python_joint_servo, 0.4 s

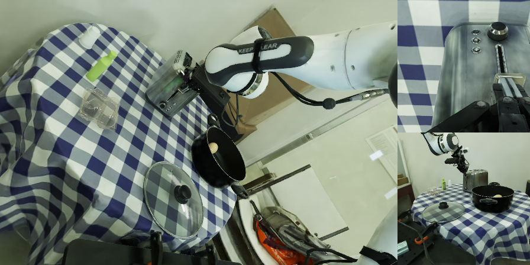R joints 24 29 -20 -115 -2 161 25, 687 37 157, 33 -11 -94, 29 96 -1, 0. Camera 6 495 508, 63 -63 -45, -14 -67 73
arm.servo_j([0.411, 0.508, -0.347, -2.009, -0.029, 2.812, 0.444])
arm.gripper.move(0.000)

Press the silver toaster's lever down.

arm.servo_j([0.387, 0.557, -0.317, -1.998, -0.003, 2.851, 0.437])
